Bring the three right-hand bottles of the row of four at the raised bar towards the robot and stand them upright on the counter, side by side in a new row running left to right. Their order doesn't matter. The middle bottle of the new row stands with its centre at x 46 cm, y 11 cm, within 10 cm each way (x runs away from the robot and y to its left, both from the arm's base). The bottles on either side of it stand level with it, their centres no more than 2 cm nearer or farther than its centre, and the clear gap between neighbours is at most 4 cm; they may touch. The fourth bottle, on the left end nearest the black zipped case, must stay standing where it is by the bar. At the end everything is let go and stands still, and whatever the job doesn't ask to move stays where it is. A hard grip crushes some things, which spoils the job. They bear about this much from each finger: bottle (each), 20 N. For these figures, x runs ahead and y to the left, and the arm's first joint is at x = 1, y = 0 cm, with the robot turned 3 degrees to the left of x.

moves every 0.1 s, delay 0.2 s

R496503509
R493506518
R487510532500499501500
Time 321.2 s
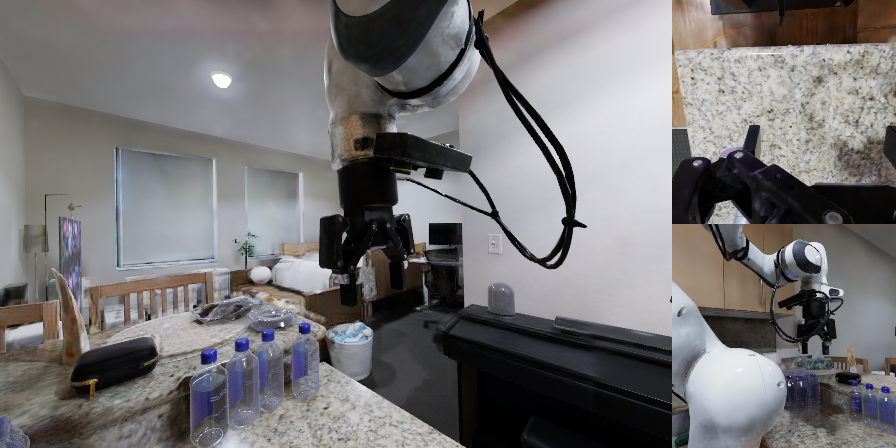C499 R514524331506600497424503435088e605453261

R484512543
R483513551
R482514553
R481514554501498500500
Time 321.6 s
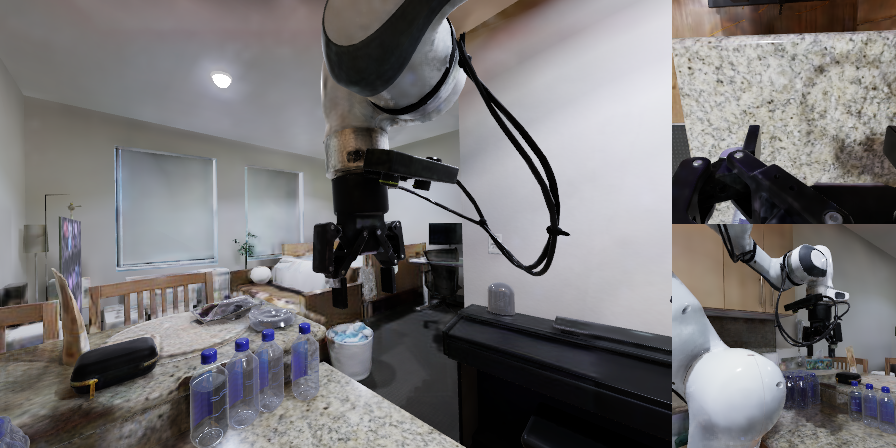C499 R511527339504600498423502436088e600450265

R480513554
R485509542
R485509542
R484509544
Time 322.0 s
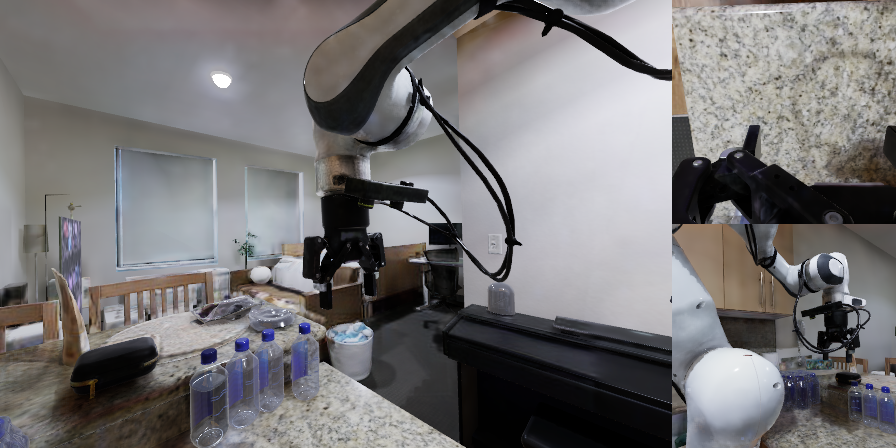C499 R506531351503600498424501436088e592446273

R483510550
R487509542
R486510544
R485511545501498500500
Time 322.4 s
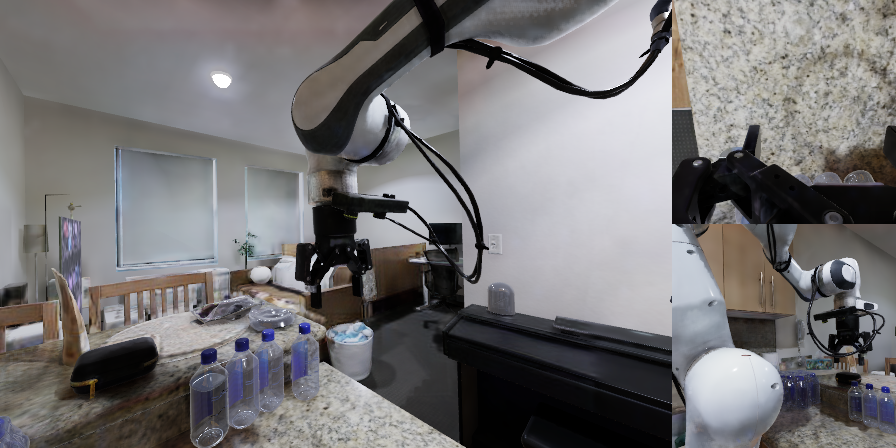C499 R502534361503600498424501435088e585444281

R483511550
R487509541
R486510543
R485511545501498500500
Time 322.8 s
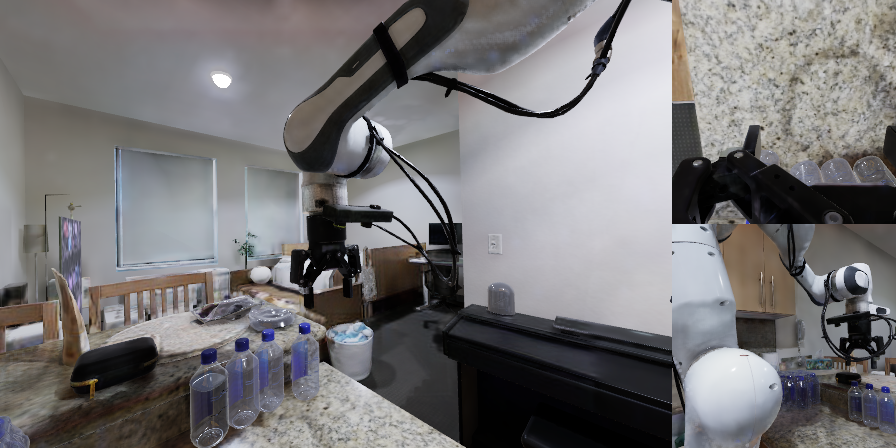C499 R497538373503600498424501435088e577443291

R483511550502497501500
R487509542502498500500
R486510544
R485511546502498500500
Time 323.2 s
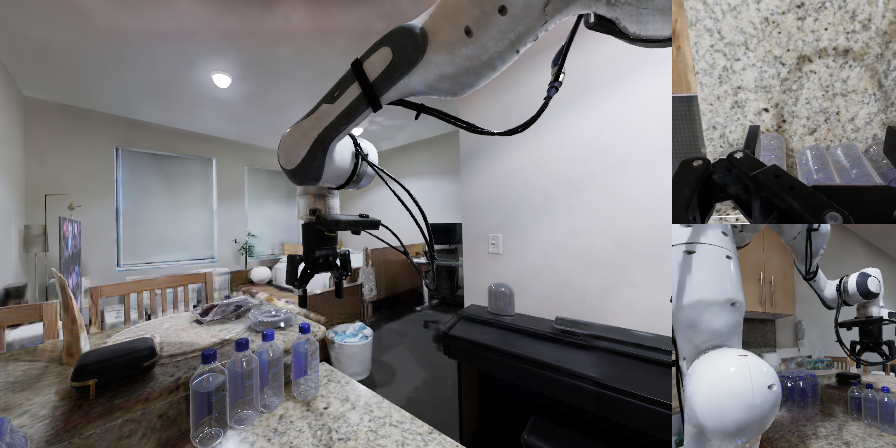C499 R493540382502600498424500435088e571444298

R483512551502497500500
R487510543
R486511544
R485511546
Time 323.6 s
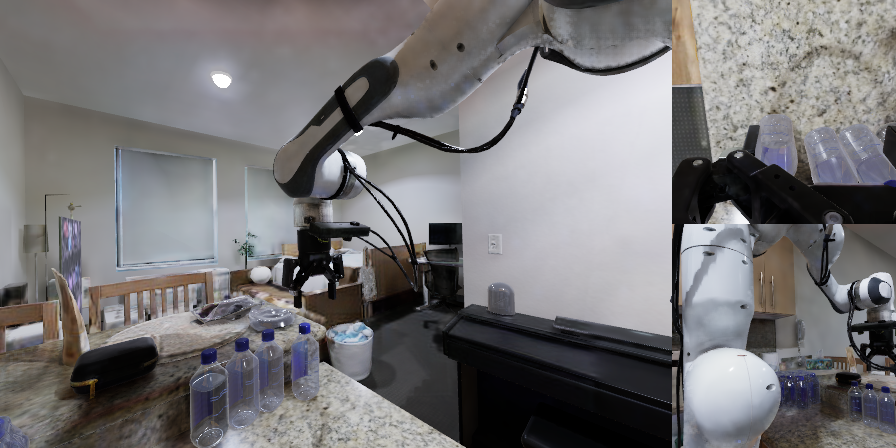C499 R489544394501600498424500435088e564447307

R484510547
R487509541
R489508538502498500500
R491506533
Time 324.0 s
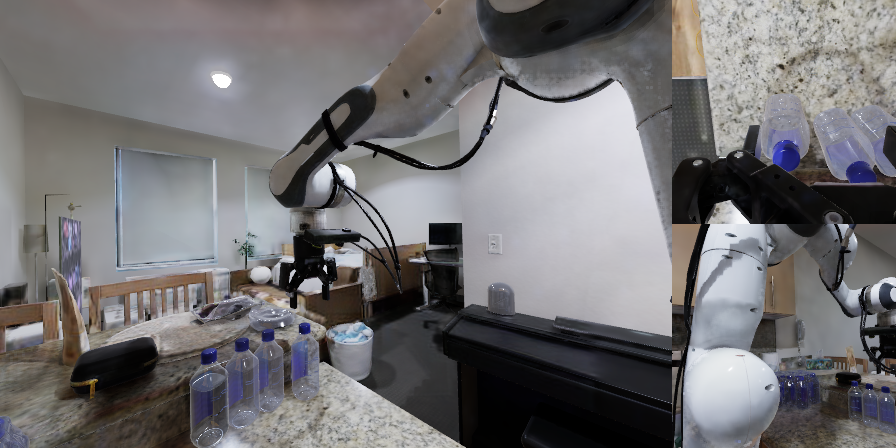C499 R484548404501600498425500434088e558450315

R492504530
R494503526
R495502523
R497502518
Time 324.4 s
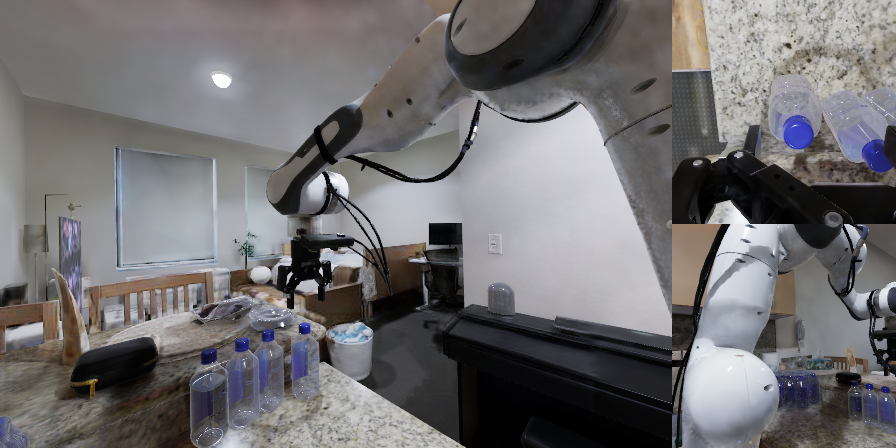C499 R481550411500600499425500434088e554454321

R498501516
R499501515501498500500
R500500515
R500501515
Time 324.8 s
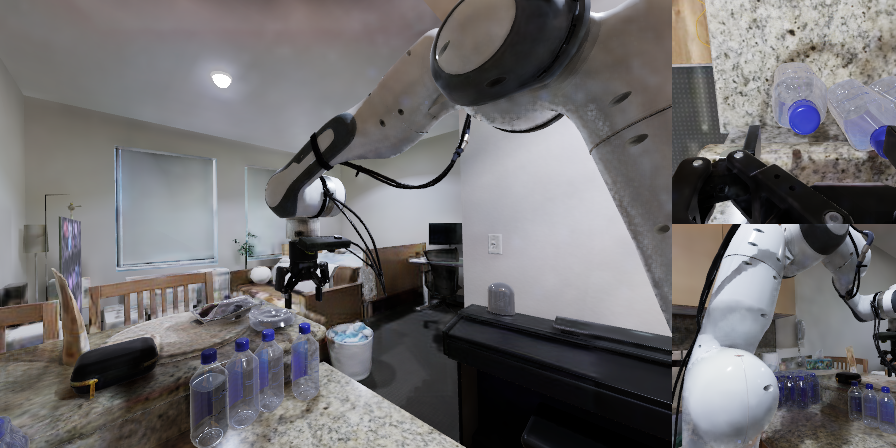C499 R480551414500600499425500434088e553455324

R500500513
R500500510
R501499507
R502498506
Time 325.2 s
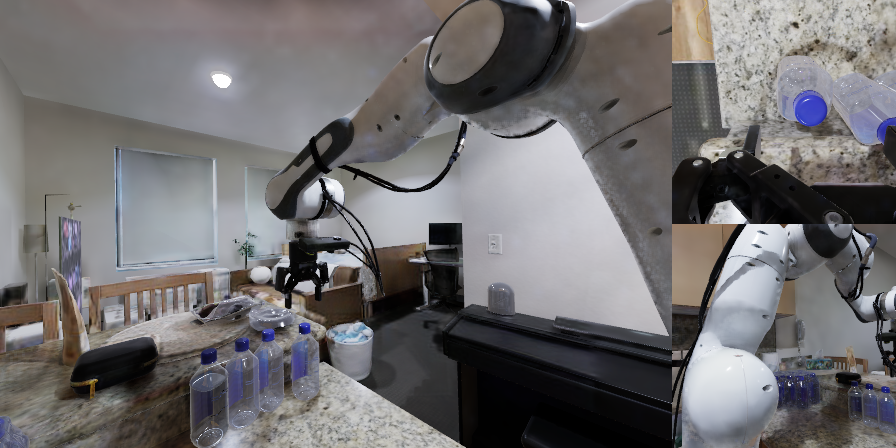C499 R479552417500600500425500434088e552457325

R503498505
R503498504
R502499502
hold
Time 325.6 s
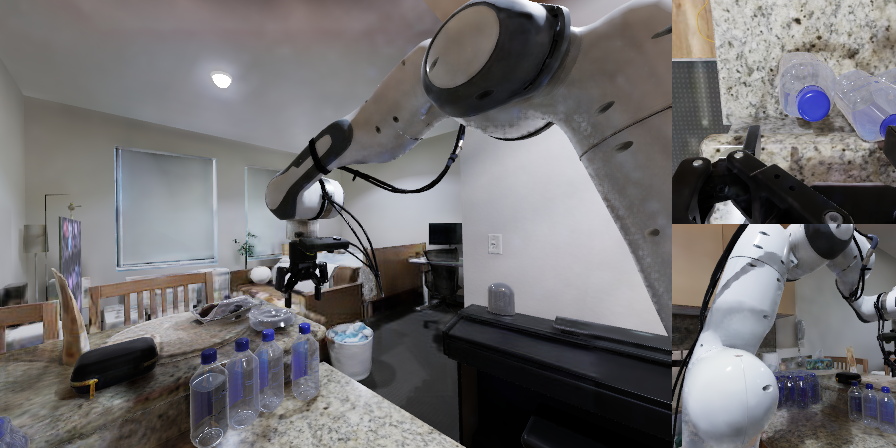C499 R479551418499600500426500433088e551457326

hold
hold
hold
hold
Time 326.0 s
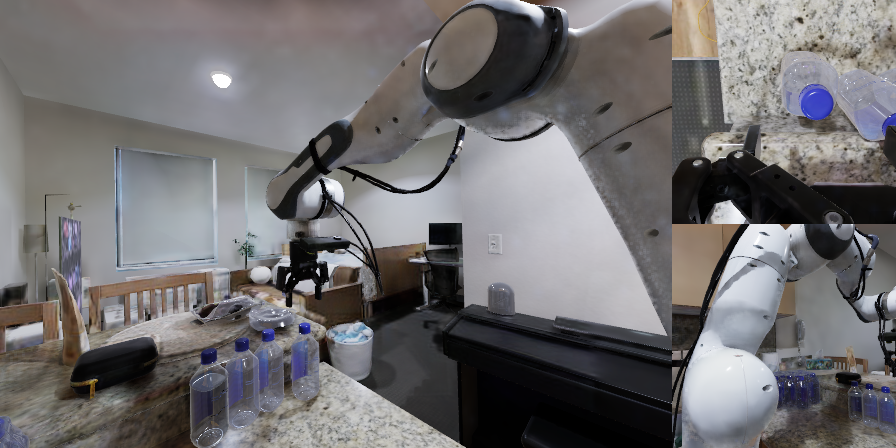C499 R479551418500600500426500433088e551457326

hold
R499509499500500500468
R498517498500500500468
R498525497500500500471
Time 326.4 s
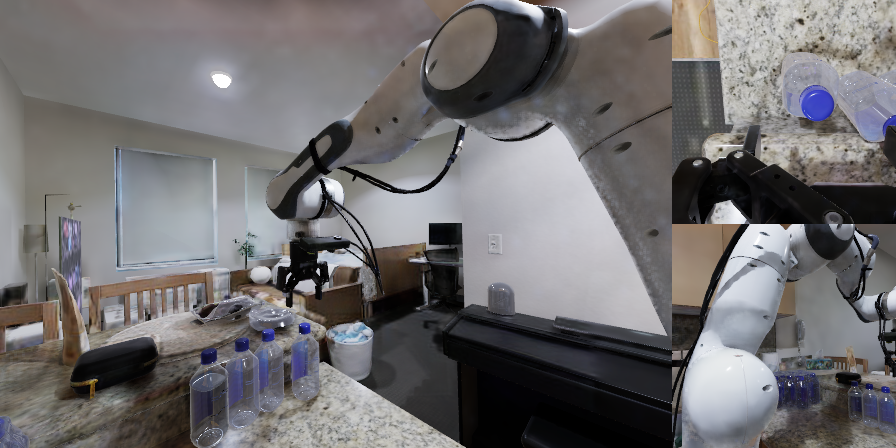C499 R479551418500600500426500433085e551458326

R497528497501500500481
R497526497501500501490
R497519497
R498515497
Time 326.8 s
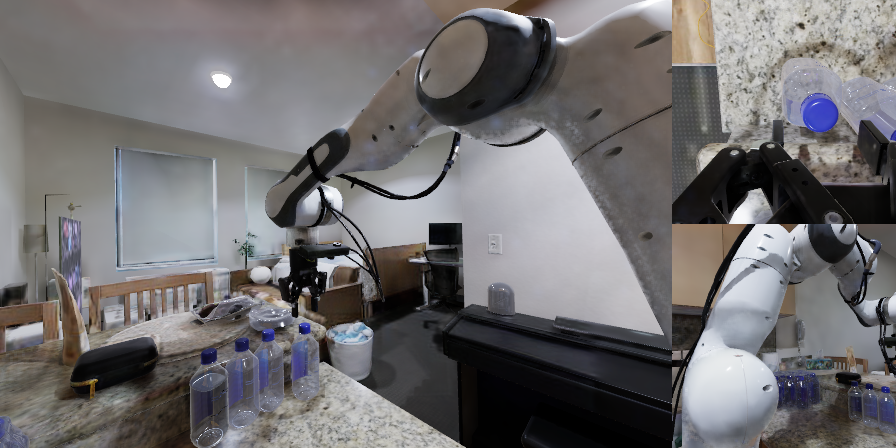C499 R480558418502600498426500432056e550459328

R498512497503500502500
R499511496503500502500
R499512496502500502500
R499510496
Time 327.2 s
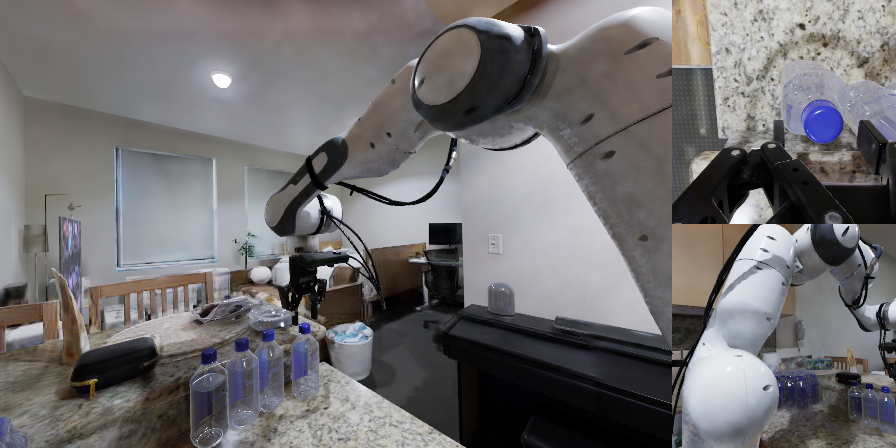C499 R480562417502600498426500432056e549460329

R499510496
R499510497502500502500
R499509497502500502500
R499507497502500502500
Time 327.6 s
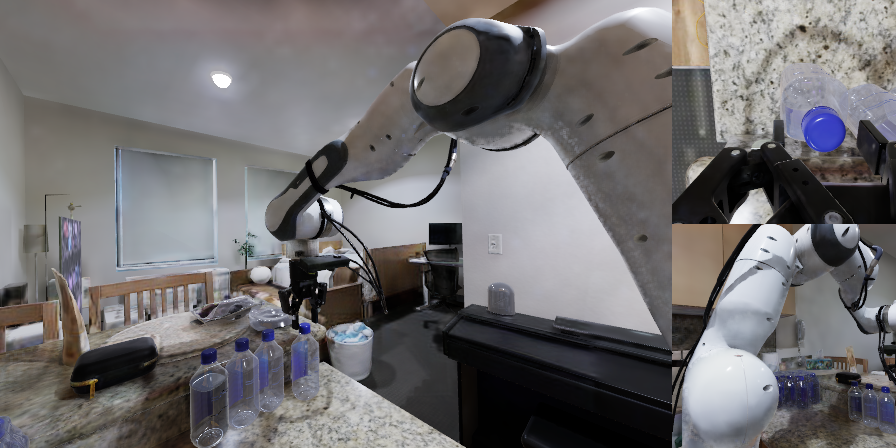C499 R480564417502600498426500432056e549460329

R498505498503500502500
R498503498503500502500
R498503498502500502500
R499502497
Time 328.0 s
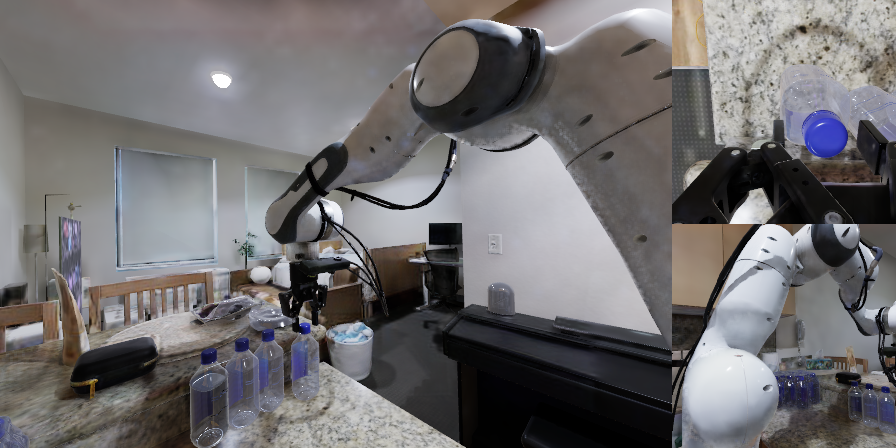C499 R480565417502600498426500432056e549460329

R499502497
R500500497
R500498496
R501496497
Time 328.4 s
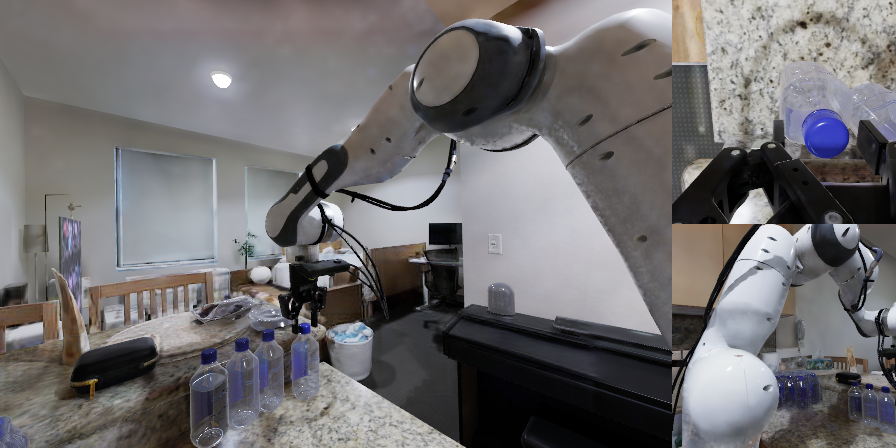C499 R479566417501600499427500432056e549460329

R501496497
R500498498
hold
hold
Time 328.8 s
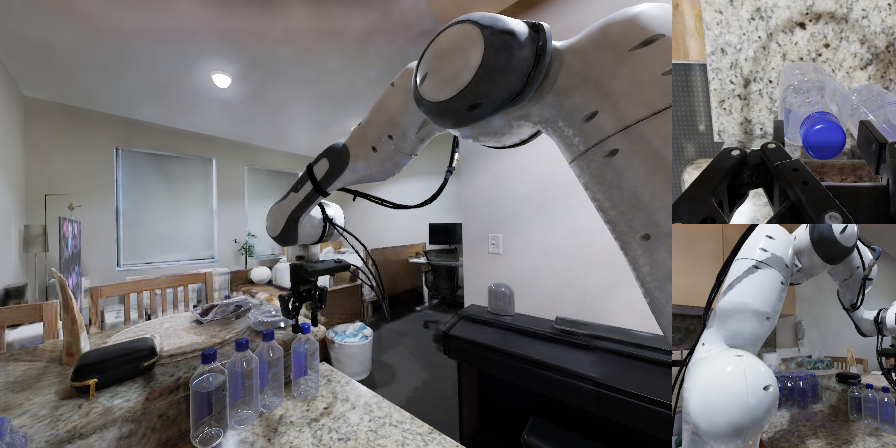C499 R480565416500600500427500432056e549459328

hold
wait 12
R499500502
R499499502
R499499502
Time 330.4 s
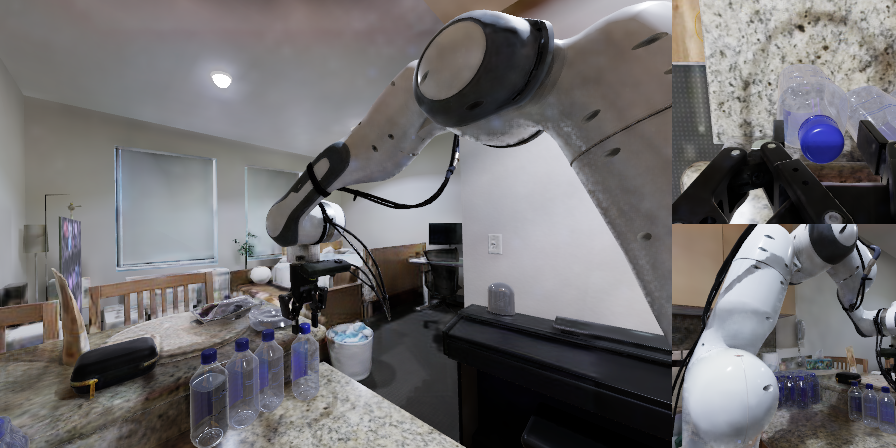C499 R480566416501600500426500432056e550459328

R499499501500500500475
R499500501500500500475
R499501500500500500478
R500501500500500500488
R500493499
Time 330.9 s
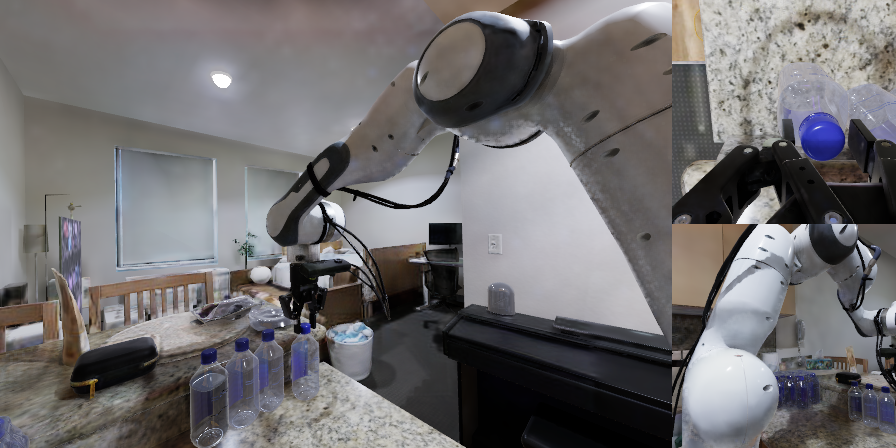C499 R480566416500600500426500432035e550459328

R501486499
R506482485
R512480470
R515483465
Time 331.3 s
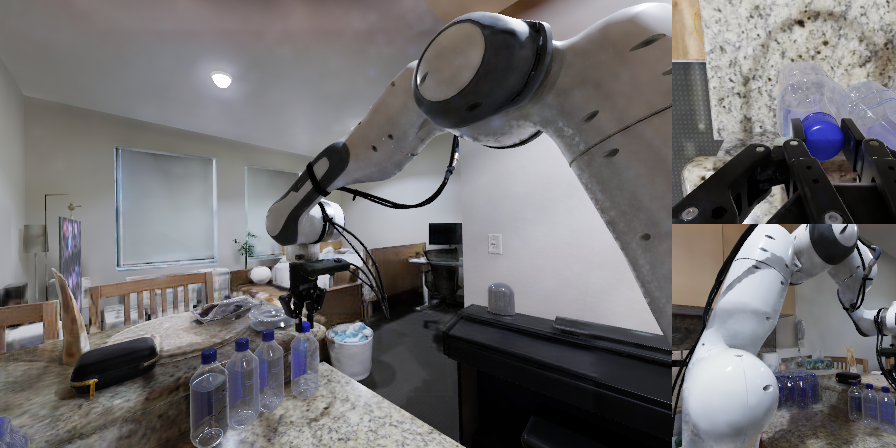C499 R479564417500600501426500432032e550458327

R522486454
R526490448
R529494442
R529495440
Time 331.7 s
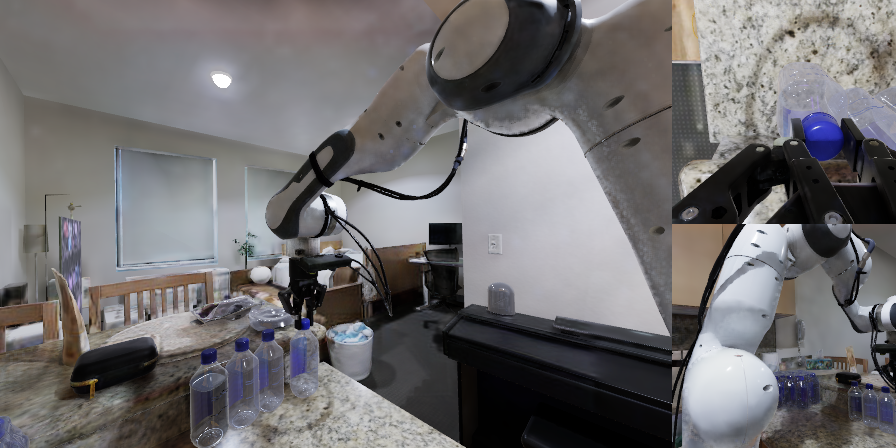C499 R481561409500600500426500432032e553455322

R528496439
R528496440
R529496440
R528496443
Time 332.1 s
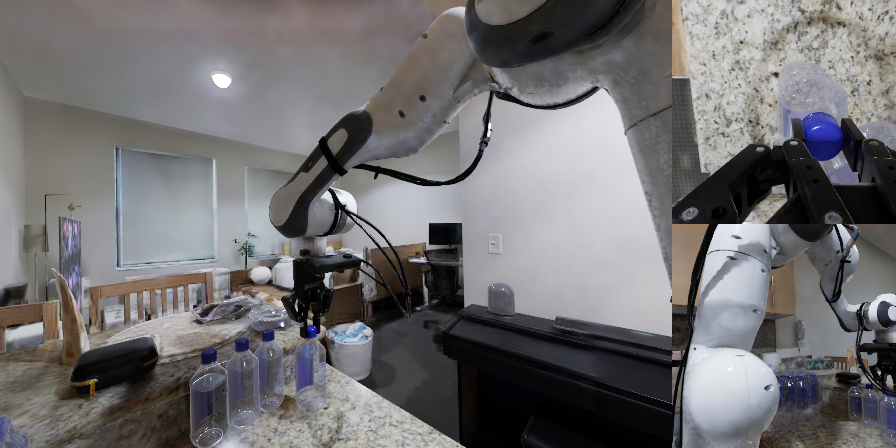C499 R486561397501600499426500432032e558450315

R527496447
R522497458
R519499464
R517501469
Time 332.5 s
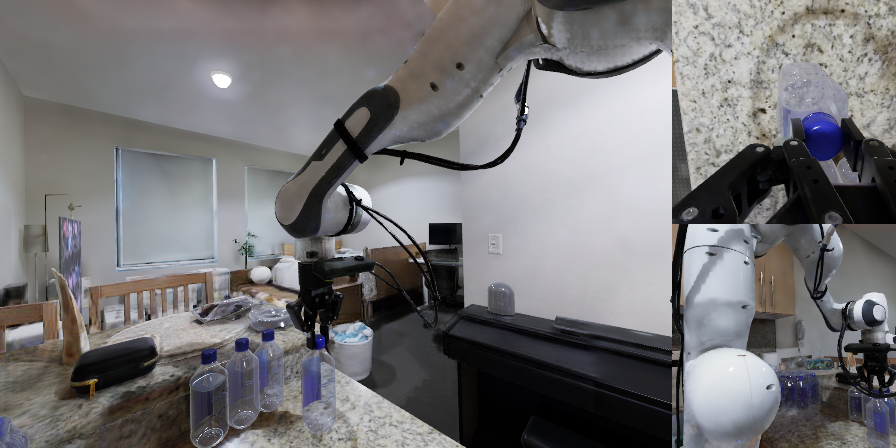C499 R492560382501600499426500432032e566446304

R515502472
R513502475
R511501478
R509500481
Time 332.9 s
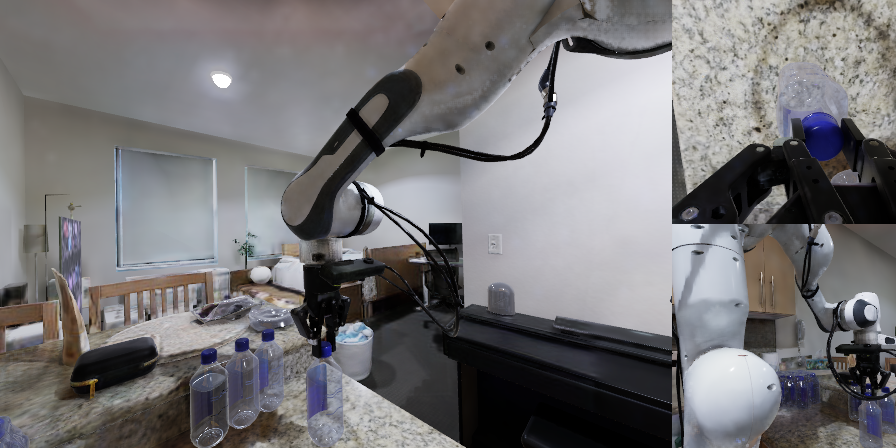C499 R495561376501600499426500432032e569444299

R508501483
R508503485
R508505485
R507505486
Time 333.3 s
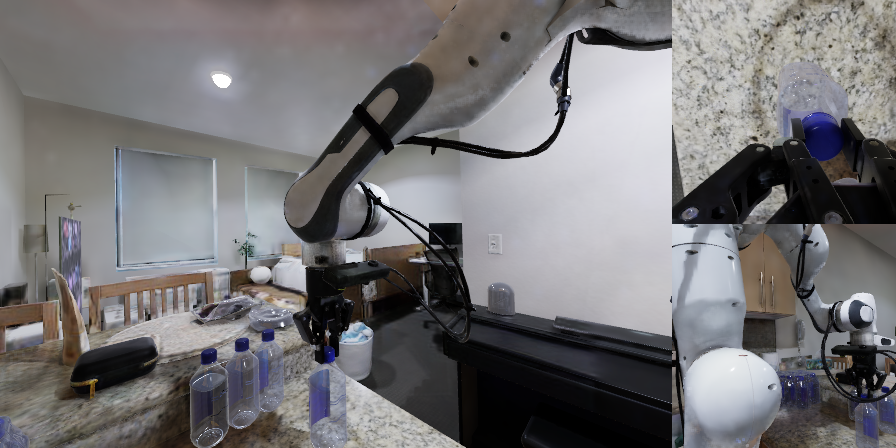C499 R496562373501600499426500432032e571444297

R506503488
R505500490
R504499491
R504498492
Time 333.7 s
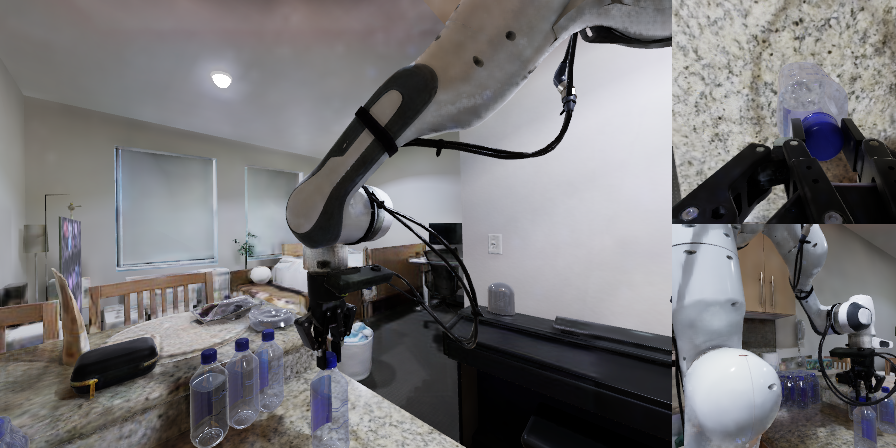C499 R497563372501600499426500432032e571444297

R504498492
R503498495
R502499497
hold
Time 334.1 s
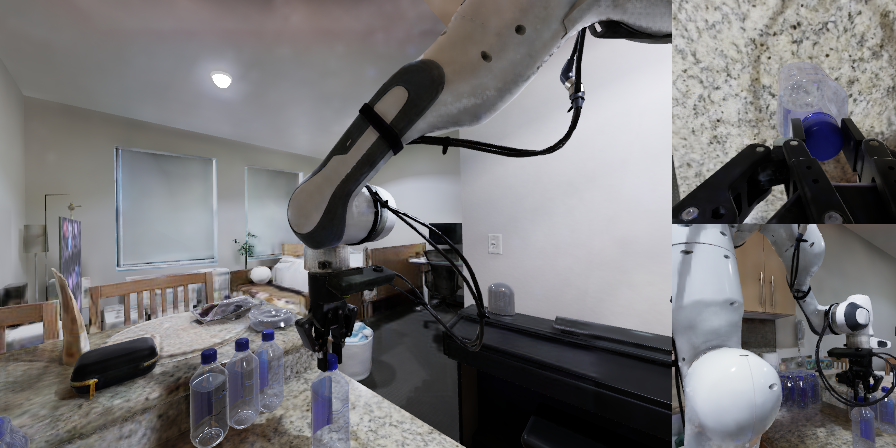C499 R497563370501600500426500432032e573444295

hold
R500501502
R500501503
R499501502
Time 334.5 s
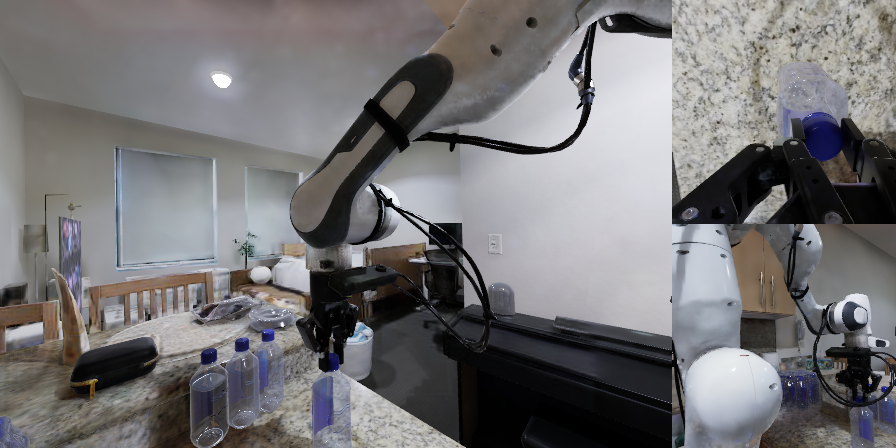C499 R498563369500600500426500432032e574444294

R499501502
R498501501
R498501501
R499501501
R499501502
R499501502
R499501502
R499500502
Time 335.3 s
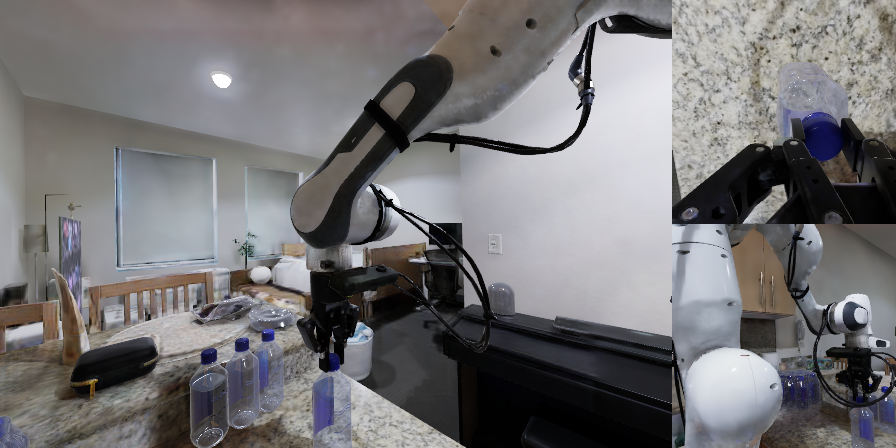C499 R498563369500600500426500433032e574444294

R499499502
R499499501
hold
hold
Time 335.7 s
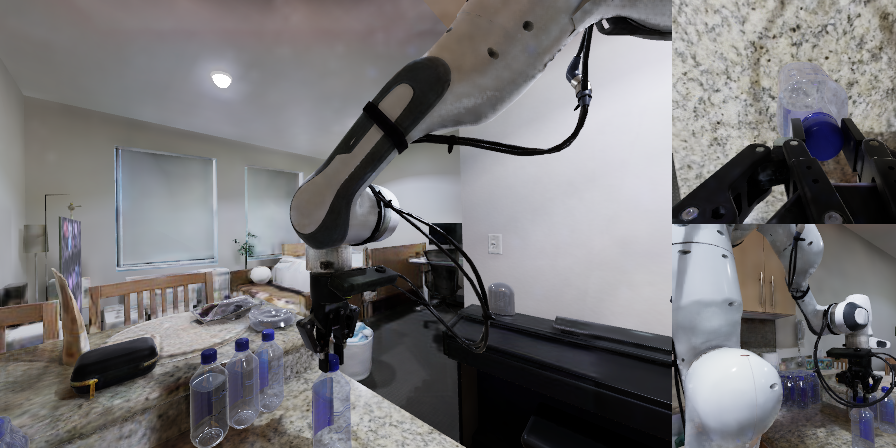C499 R498563369500600500426500433032e573444294

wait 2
R501503500
R501506500
R501508500
R500508500
R500507500
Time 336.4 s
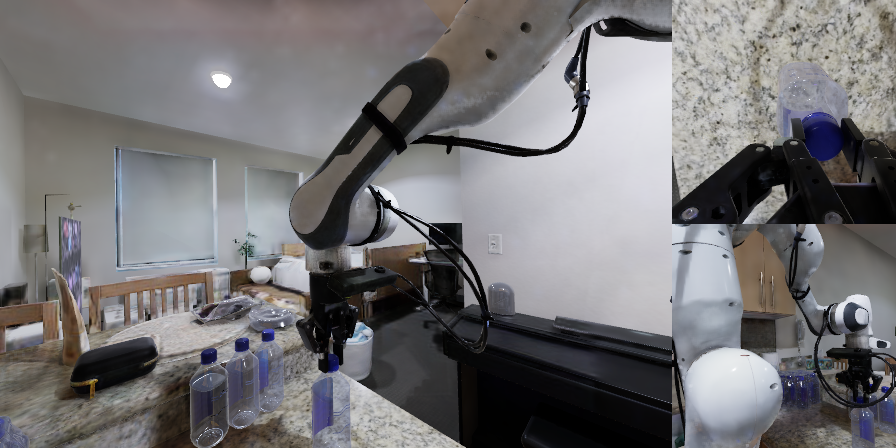C499 R498564369500600499426500433032e573444295

R501505500
R501503500501500501524
R501502500501500501524
R498494503501500501522
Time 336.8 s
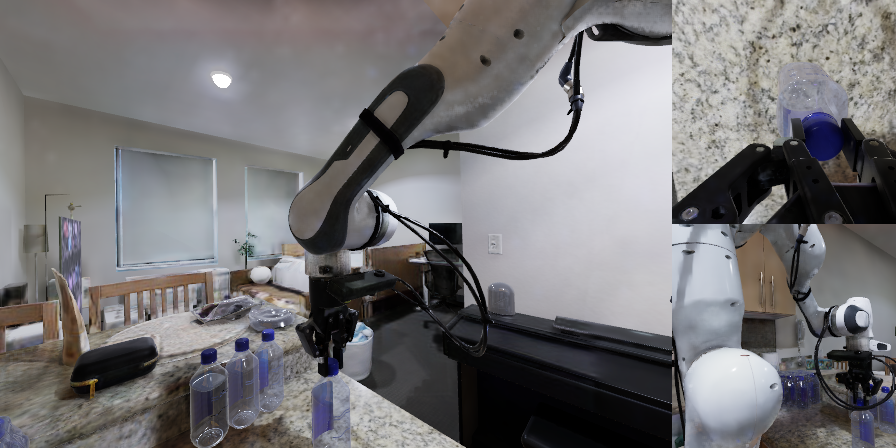C499 R498565370501600499426500433034e572444296

R495487506501500500513
R486481515
R478477523
R476478525
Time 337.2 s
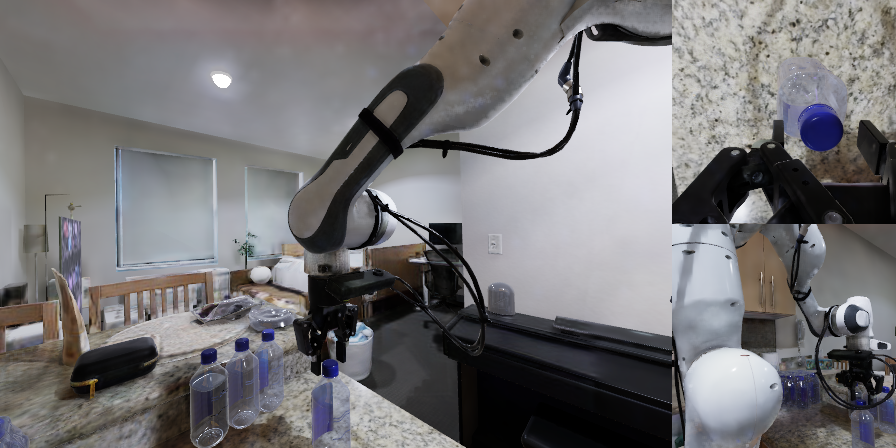C499 R496563371499600501426500433056e571444297

R472486529
R469494532498500497500
R467499534498500497500
R466501536498500497500
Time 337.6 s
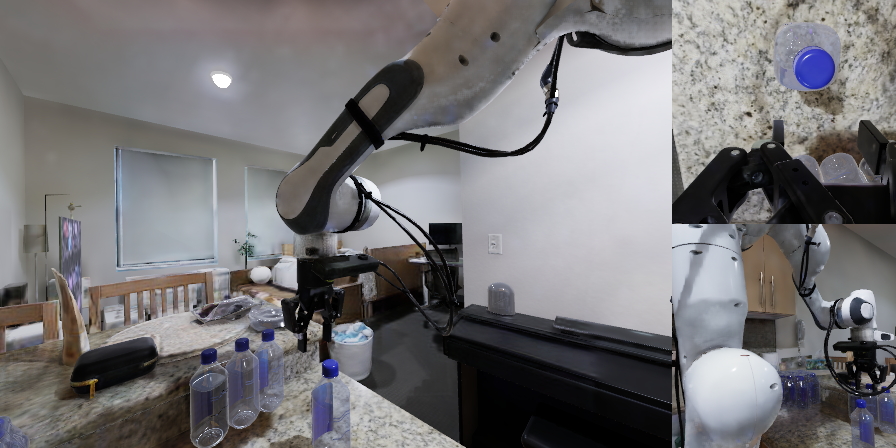C499 R487557379497600502426499433056e567445301

R465502537498500496500
R465501537499500496500
R465500537499500496500
R466500536499500496500
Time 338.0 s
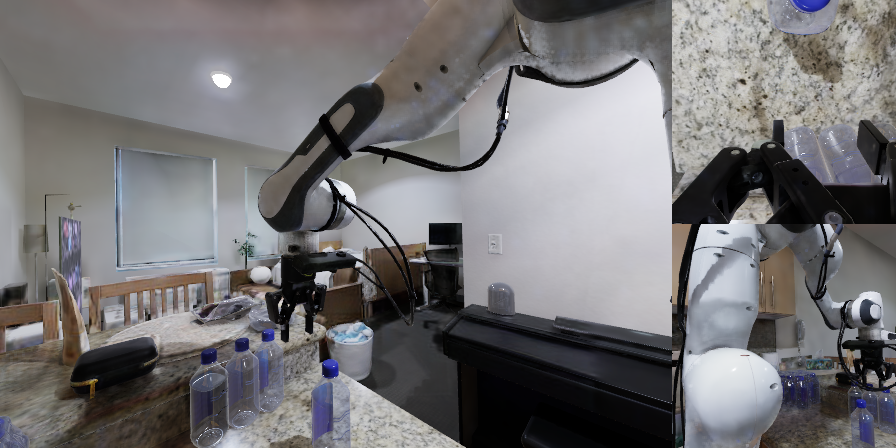C499 R478557387497600501426498432056e560448309

R469499533500500496500
R477499526500500496500
R482499522500500496500
R486498518500501496500
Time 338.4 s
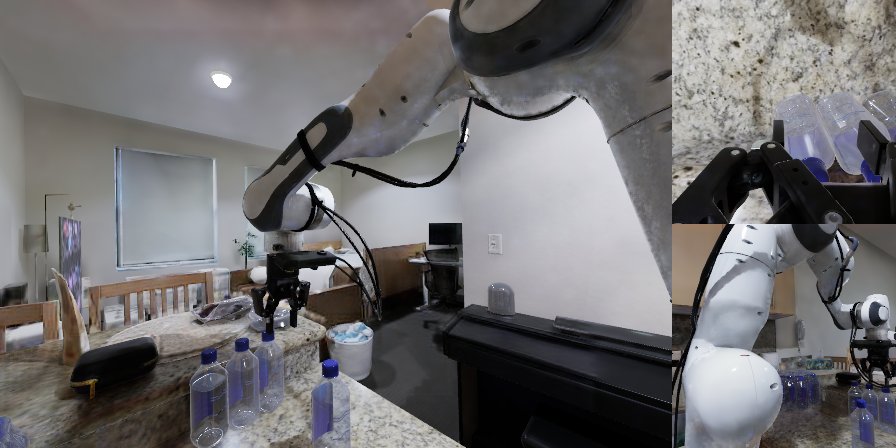C499 R468557397496600500427497432056e552453318

R488497516500501496500
R490497514500501496500
R492498512501501496500
R495498509501501496500
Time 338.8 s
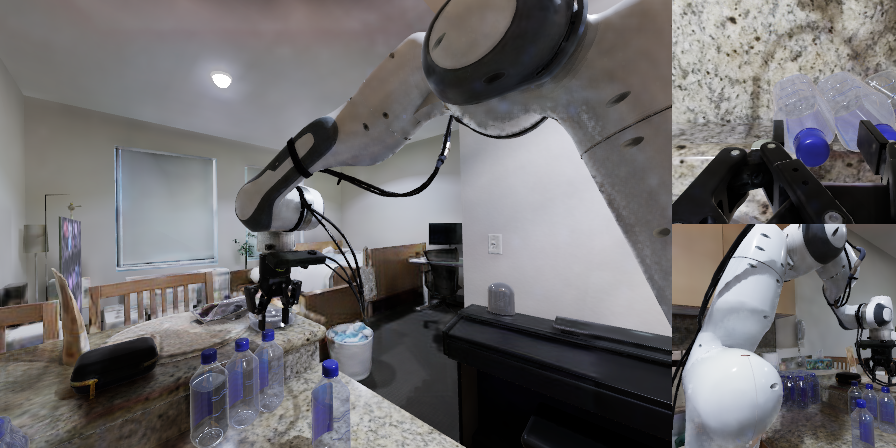C499 R462557402496600499427497432056e548457323

R497498508501501495500
R497498507501501495500
R497497508501501496500
R498497507500502496500
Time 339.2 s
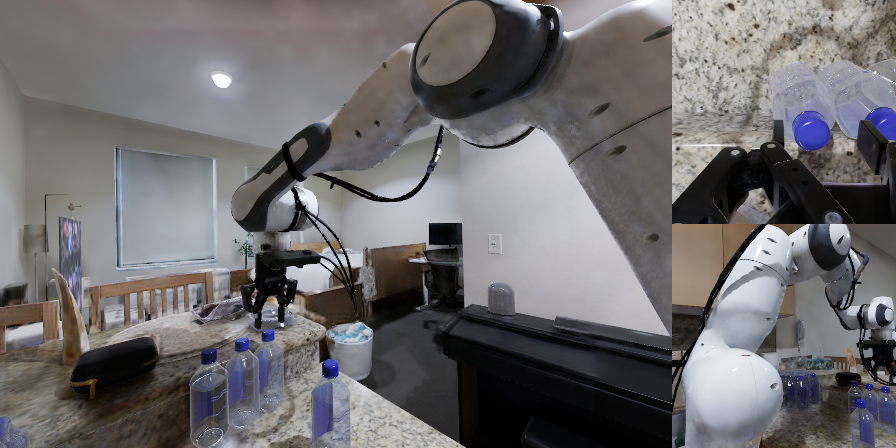C499 R459558405497600500427497432056e545459325

R500498506500502496500
R502498504500502496500
R504498502501502496500
R505498501501502496500
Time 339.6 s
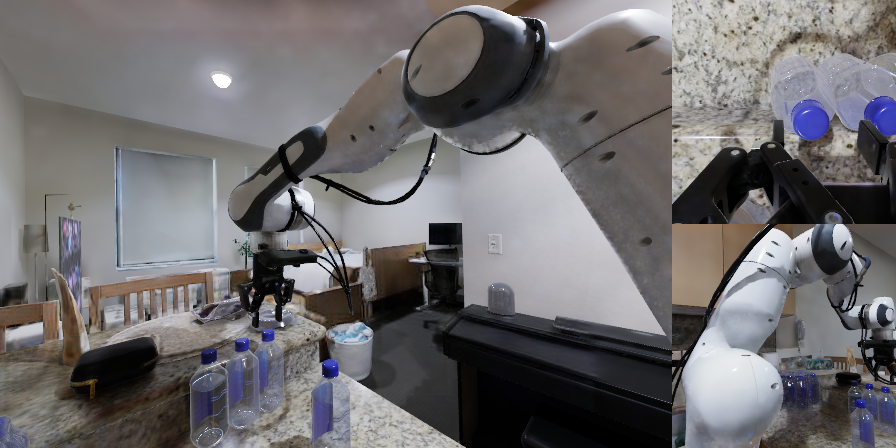C499 R458557406497600499427497432056e544461327

R505497500501501496500
R504497500501501497500
R502498500
hold
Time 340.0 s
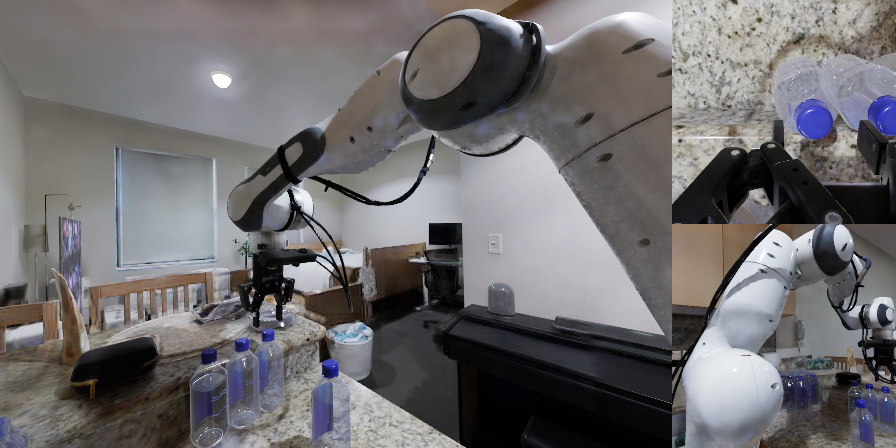C499 R458557407499600500427499432056e544461327

hold
hold
hold
R498508501
